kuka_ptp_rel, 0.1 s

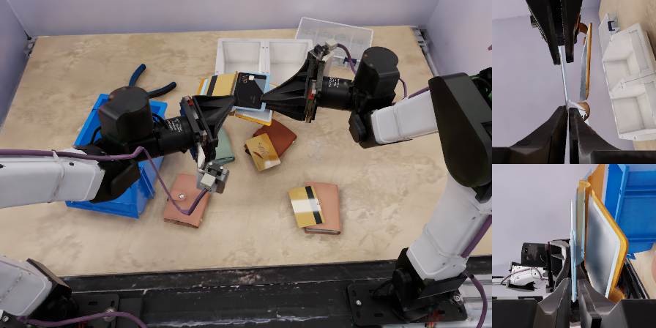R joints 10 103 43 61 -66 90, 328 -74 204, 24 97 0, -1 0 -100, 6. L joints -37 85 34 42 31 99, 312 -2 208, 37 -92 -14, 0 15 -99, 1. Camera -119 -15 702, 53 -2 -85, -4 -100 0

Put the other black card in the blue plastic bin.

R: PTP_REL {A1 0.04, A2 0.02, A3 -0.06, A4 0.06, A5 0.05, A6 0.00}
R: GRIP(0.0)
L: PTP_REL {A1 -0.05, A2 0.10, A3 0.06, A4 0.04, A5 -0.07, A6 -0.01}
L: GRIP(0.0)
